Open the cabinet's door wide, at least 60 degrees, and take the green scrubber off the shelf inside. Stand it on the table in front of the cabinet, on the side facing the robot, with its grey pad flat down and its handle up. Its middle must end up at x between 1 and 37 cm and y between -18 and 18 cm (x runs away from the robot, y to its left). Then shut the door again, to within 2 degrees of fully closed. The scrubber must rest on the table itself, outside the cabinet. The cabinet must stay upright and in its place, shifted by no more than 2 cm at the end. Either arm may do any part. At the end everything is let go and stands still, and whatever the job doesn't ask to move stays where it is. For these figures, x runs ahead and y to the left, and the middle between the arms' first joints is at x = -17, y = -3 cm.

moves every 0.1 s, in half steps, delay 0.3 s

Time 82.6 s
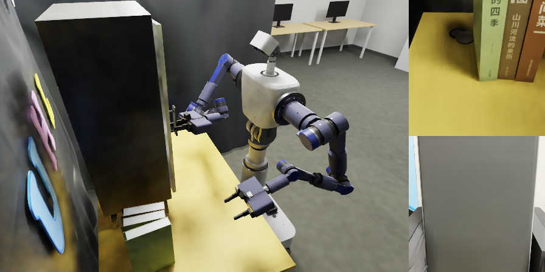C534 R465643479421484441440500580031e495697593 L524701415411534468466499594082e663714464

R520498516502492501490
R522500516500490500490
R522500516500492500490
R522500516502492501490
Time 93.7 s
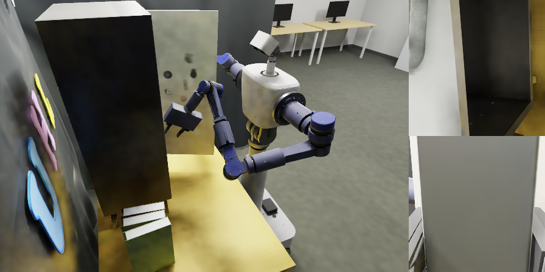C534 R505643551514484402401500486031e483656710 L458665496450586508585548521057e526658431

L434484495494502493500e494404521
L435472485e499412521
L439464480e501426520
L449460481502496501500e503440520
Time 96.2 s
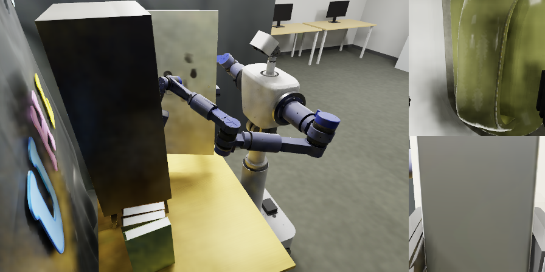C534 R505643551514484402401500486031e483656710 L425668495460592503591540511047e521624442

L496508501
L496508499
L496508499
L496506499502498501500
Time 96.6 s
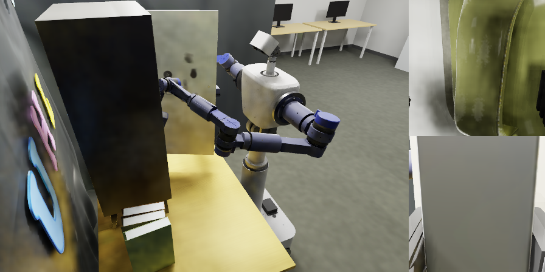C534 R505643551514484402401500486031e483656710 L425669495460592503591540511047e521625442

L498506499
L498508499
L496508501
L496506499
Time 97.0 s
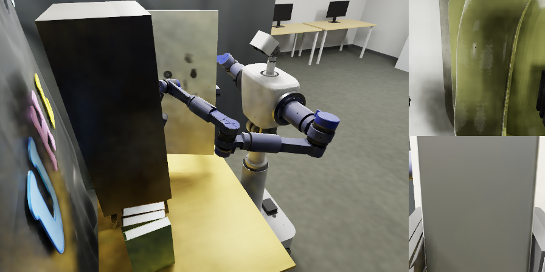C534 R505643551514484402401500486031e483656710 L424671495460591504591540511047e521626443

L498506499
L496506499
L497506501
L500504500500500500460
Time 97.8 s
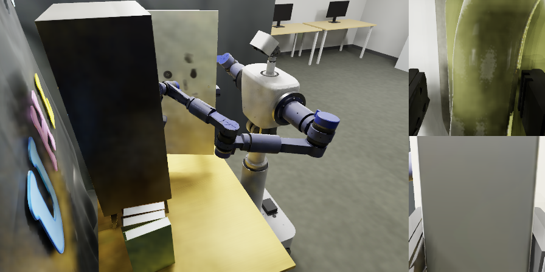C534 R505643551514484402401500486031e483656710 L423673495460591504591540512027e521627443

L500500500500500500480
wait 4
L504472501
L508444503498502499490
L504460501
L502490501
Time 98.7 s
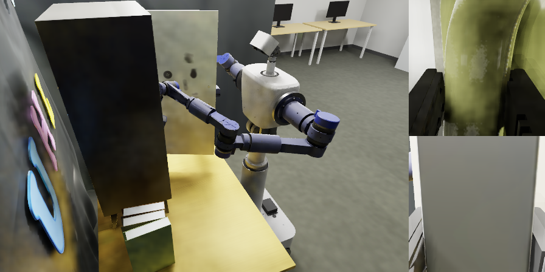C534 R505643551514484402401500486031e483656710 L423673495460592504591539512021e521626443

hold
hold
L504500501e501500498
L519500507501500498490e502500490
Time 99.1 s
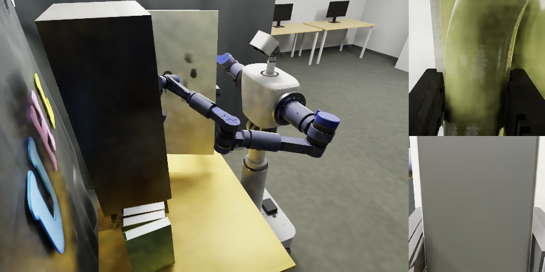C534 R505643551514484402401500486031e483656710 L423666495459591503591540511021e521623444

L539502514501500496490e503502475
L556502516e505504463
L569500515501500498490e508504454
L581498513e510504448
L589498507e513506447
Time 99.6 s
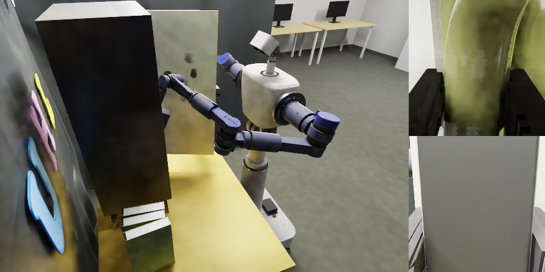C534 R505643551514484402401500486031e483656710 L431667499461592504592538511021e522623439

L594498500e514506445
L591498495e515506448
L584498492499500502490e515506454
L572498490e514506461
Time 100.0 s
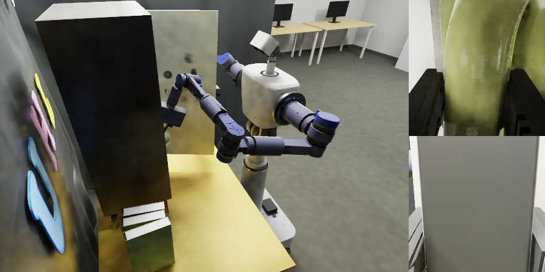C534 R505643551514484402401500486031e483656710 L448666501462592504592537511021e524624430

L553498490499500504490e511504470
L531500492e507502481
L512500496e503502492
hold
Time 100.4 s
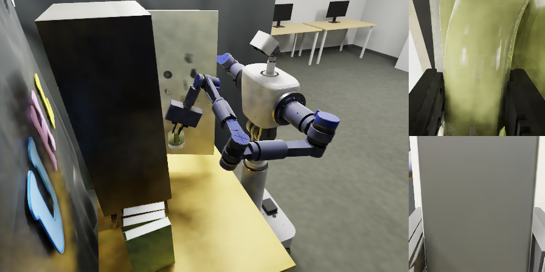C534 R505643551514484402401500486031e483656710 L466666499460592503591539511021e527625421

hold
hold
hold
L495514496e501508498
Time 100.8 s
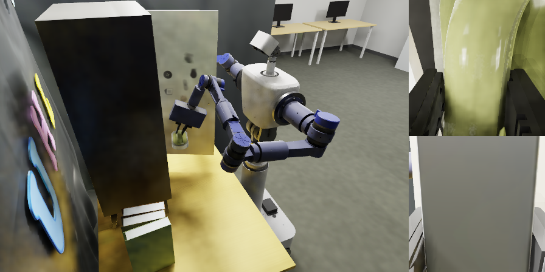C534 R505643551514484402401500486031e483656710 L468666499460592503591539511021e527627419

L487552483499496502490e502534488
L484602469497492503490e506566479
L487646461495490502490e512594473
L502680460495492502490e524616468
L529702468e536628466
L558708481e548630467
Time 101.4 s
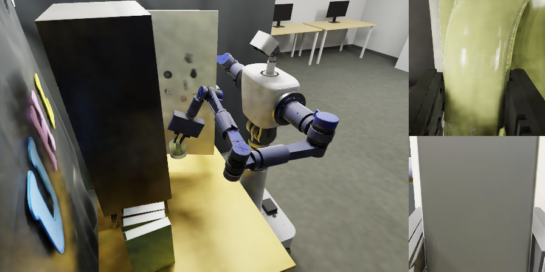C534 R505643551514484402401500486031e483656710 L464686493458591499589542515021e530639415

L583700494501504498490e556624474
L598680506501508496490e561612478
L603646516504510495490e559594485
L589606520507508494490e549570488
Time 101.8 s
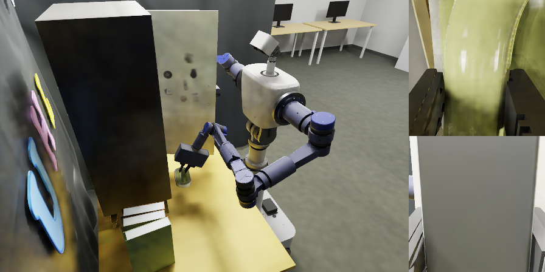C534 R505643551514484402401500486031e483656710 L473724488457590497589543516021e537662410

L557562514504504495490e530540494
L523522506e511514498
L504504501
hold
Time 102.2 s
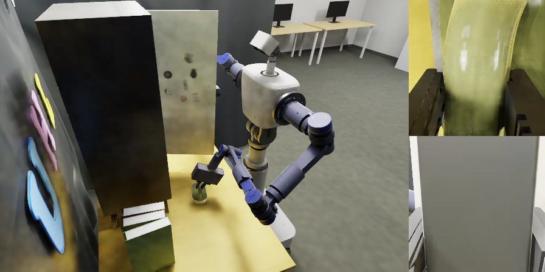C534 R505643551514484402401500486031e483656710 L492752491460592502591539512021e547680407

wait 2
L500502500
L500506500
L500508500
L500508500
L501508498
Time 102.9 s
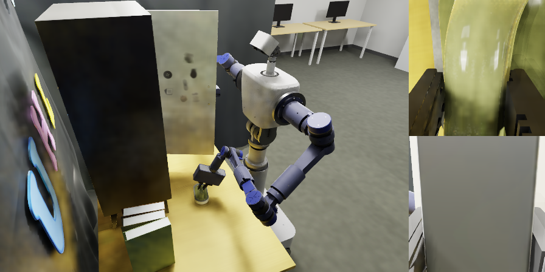C534 R505643551514484402401500486031e483656710 L493753492460592503591539511021e548681407

L500508500
L502508501
L502508501
L500508500
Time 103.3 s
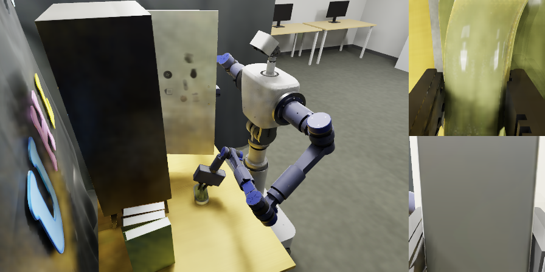C534 R505643551514484402401500486031e483656710 L493754492460592503591539511021e549682407

L500506500
L500506500
L500508500
L500508500
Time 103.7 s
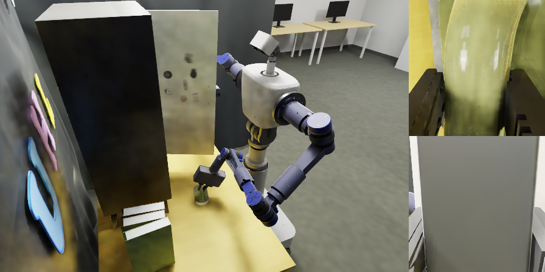C534 R505643551514484402401500486031e483656710 L494756492460592503591539511021e549682407

L500500500
L500500500
L500500500
L502498501
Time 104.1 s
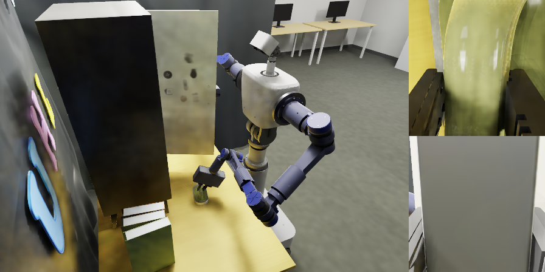C534 R505643551514484402401500486031e483656710 L493756492459591504591540511020e549683407

hold
hold
hold
L501502498500500500527
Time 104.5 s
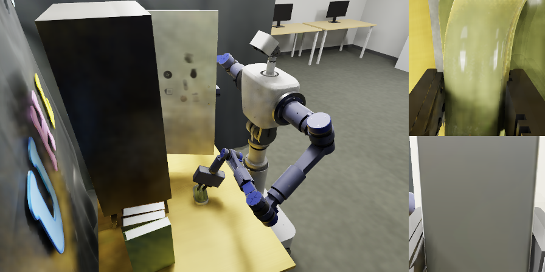C534 R505643551514484402401500486031e483656710 L493756492459591504591540511020e549682407

L501502498500500500527
L500500500500500500519
hold
hold
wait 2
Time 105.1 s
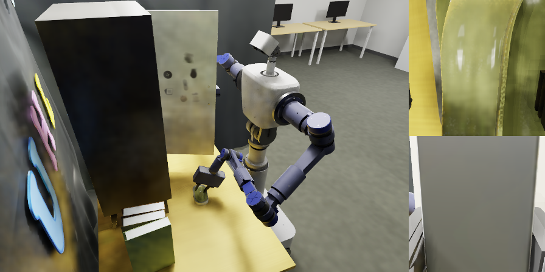C534 R505643551514484402401500486031e483656710 L493756492460591503591540511046e549682407

L513470498
L527440497
L534436478
L540438461
L544444444
L546448434
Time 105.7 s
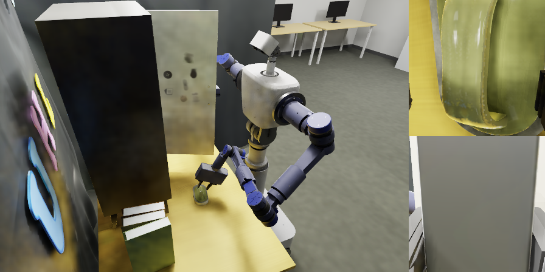C534 R505643551514484402401500486031e483656710 L497749491460592503591539511046e550680404

L523472460
L504494489
hold
hold
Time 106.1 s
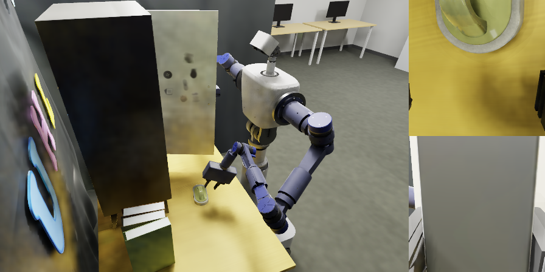C534 R505643551514484402401500486031e483656710 L506738480460592503591539512046e556676394

R498500487500502500490
R498500476500508500490
R500498472498510499490
R500500472499508497490
R500500472501508498490
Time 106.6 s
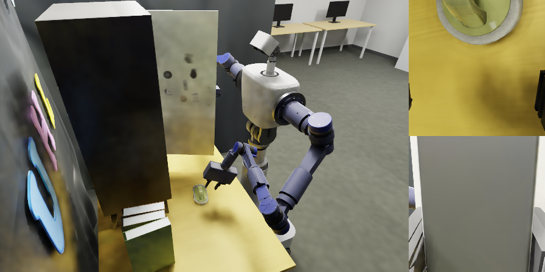C534 R505643550512484402401500488031e481656708 L507737479460592503591539512046e557675392

R500498472501508498490
R500500472501508498490
R499500474499508497490
R499500474499508497490
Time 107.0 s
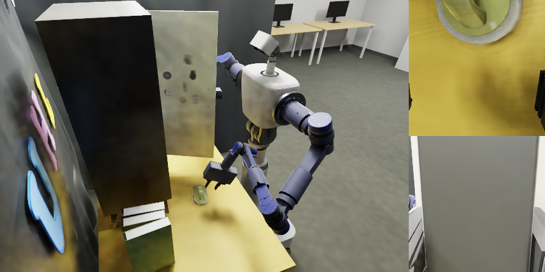C534 R505643544505483402400500495031e475661699 L507737479460592503591539512046e557675392

R497500473501510498490
R495500473501510498490
R496500471500508500490
R496500471498508499490
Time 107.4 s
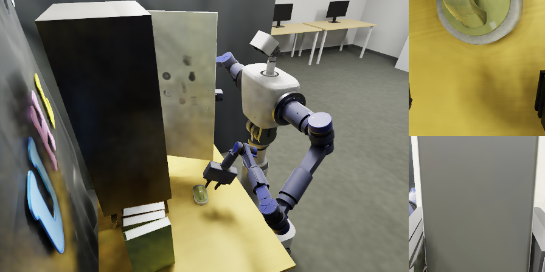C534 R505643538498483401400500502031e470666689 L507737479460592503591539512046e557675392

R495500473499510497490
R495500473501510498490
R497500473500508500490
R494500475500508500490
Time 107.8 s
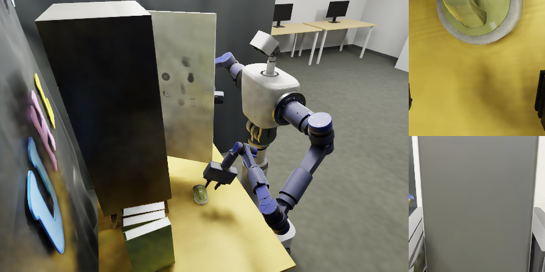C534 R503643531490483402401500510031e466672677 L507737479460592503591539512046e557675392

R493500474500510500490
R493500474500510500490
R493498474500510500490e493510450
R491500473498510499490e494508451
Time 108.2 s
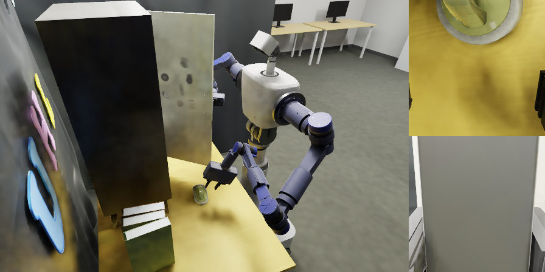C534 R502643526484484403401500516031e465677667 L507737479460592503591539512046e557675392

R491500473498508499490
R493500474500508500490
R492500476500510500490
R489500477500510500490
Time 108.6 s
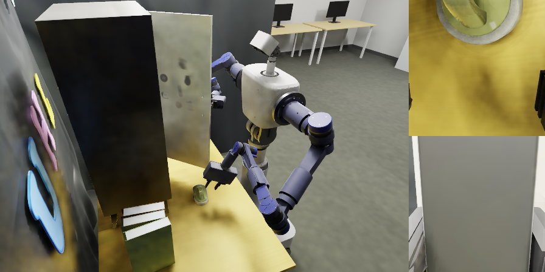C534 R500643520477483404403500523031e464681656 L507737479460592503591539512046e557675392

R487500476500510500490
R488500474500510500490
R488500474500510500490
R487500476500510500490
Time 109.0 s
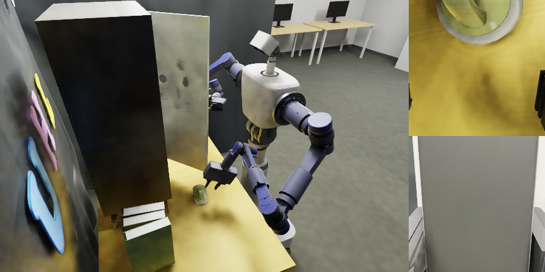C534 R498643514469483406405500531031e466685645 L507737479460592503591539512046e557675392

R487500476500510500490e504502461
R487500476500510500490e504500461
R489500477500508500490
R487500476500508500490
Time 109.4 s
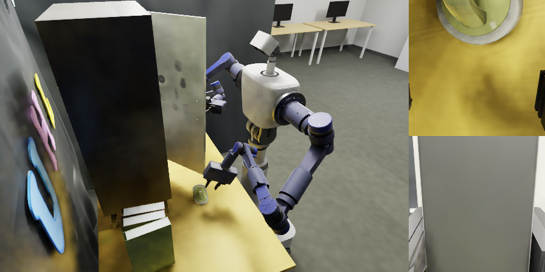C534 R495643510463483409407500537031e468687637 L507737479460592503591539512046e557675392

R485500477500510500490
R485500477500510500490
R483500477500510500490
R482500479499510502490
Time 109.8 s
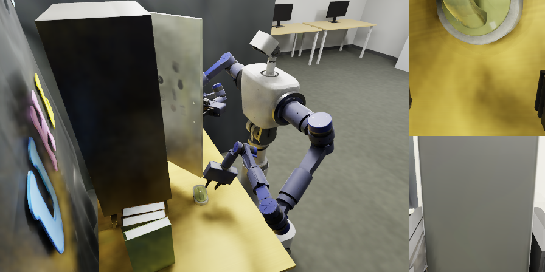C534 R492643505457484411410500544031e469688629 L507737479460592503591539512046e557675392

R485500477499510502490
R485500477500510500490
R484500479500510500490
R483498481500510500490
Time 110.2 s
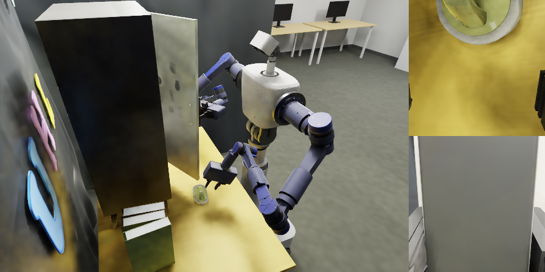C534 R489643500451483415413500550031e472690622 L507737479460592503591539512046e557675392

R483500481500510500490
R482500480500508500490
R482498480500508500490
R482500480500510500490
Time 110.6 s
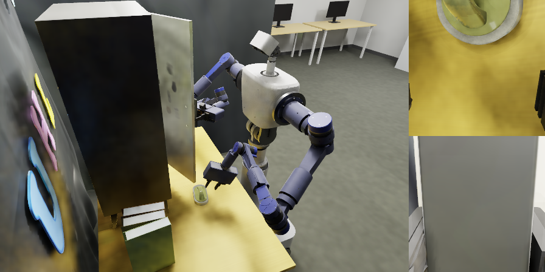C534 R484643494443483419418500557031e475691615 L507737479460592503591539512046e557675392

R480500480499510502490
R482500480499510502490
R483500483502510501490
R480500484502510501490
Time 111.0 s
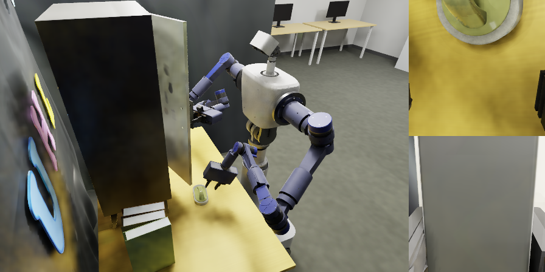C534 R481643491439483423422500562031e477691611 L507737479460592503591539512046e557675392

R478500484500510500490
R478500484500510500490
R478500484500510500490
R478500484499510502490
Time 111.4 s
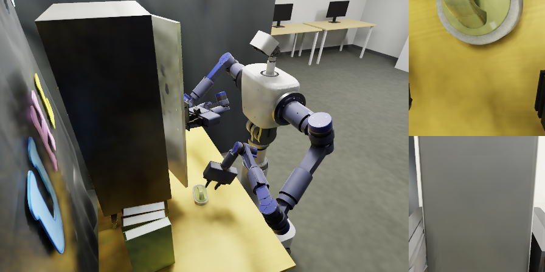C534 R476643487433483427426500568031e480691605 L507737479460592503591539512046e557675392

R480500484501510503490
R480500484502510501490
R480500484500510500490
R488500491
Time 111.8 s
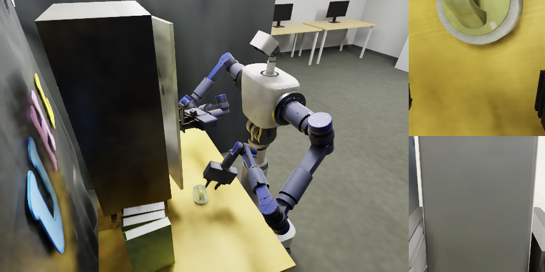C534 R471643483428483433432500573031e482690601 L507737479460592503591539512046e557675392

R489500494502504501490
R486502491502506501490
R484502490500506500490
R486500491500506500490
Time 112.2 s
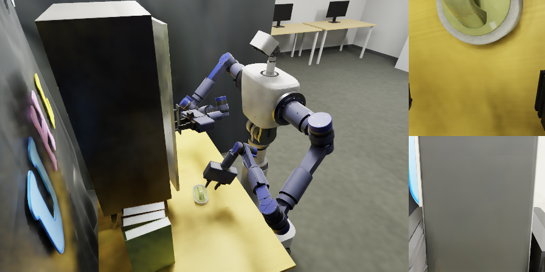C534 R468643481424483437436500577031e484690597 L507737479460592503591539512046e557675392

R488500493500506500490
R488502493500506500490
R489502494
R491502495502504501490
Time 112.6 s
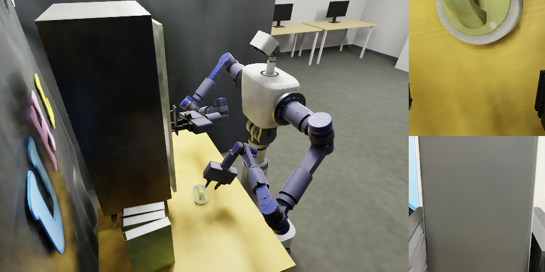C534 R464643479422483440439500580031e485689594 L507737479460592503591539512046e557675392

R491502495
R493500495500504500490
R493502495
R493502495
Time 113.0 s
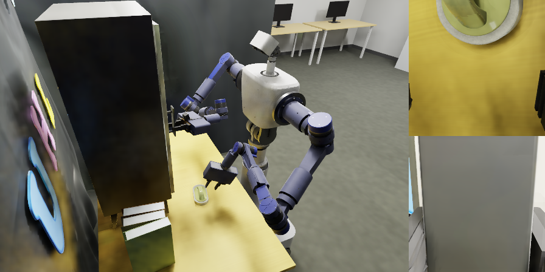C534 R462643477420483443442500582031e486688592 L507737479460592503591539512046e557675392

R494502498502502501490
R496500499
R497500497500502500490
R495502496
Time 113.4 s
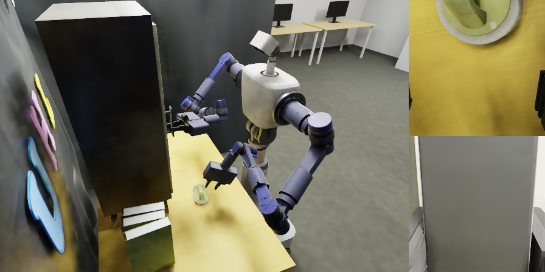C534 R461643477418483445444500583031e487687591 L507737479460592503591539512046e557675392

R497502497500502500490
R496502499
R496502499502502501490
R496502499
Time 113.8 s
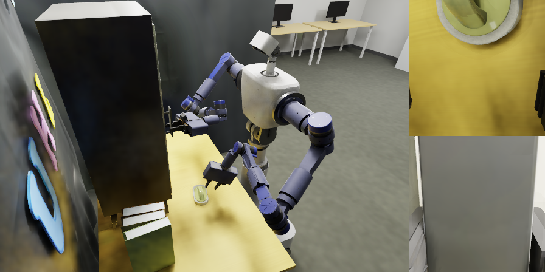C534 R459643476418483446445500583031e487687590 L507737479460592503591539512046e557675392

R497502497500502500490
R497502497
R496502499502502501490
R496502499
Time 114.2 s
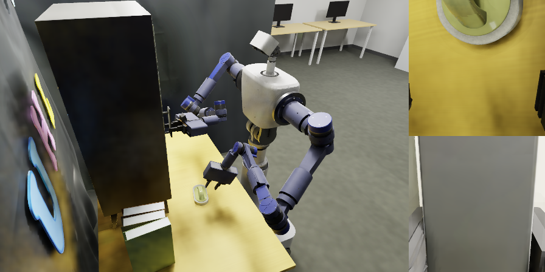C534 R459643476417483447446500584031e488687590 L507737479460592503591539512046e557675392

R496502499499502502490
hold
hold
hold
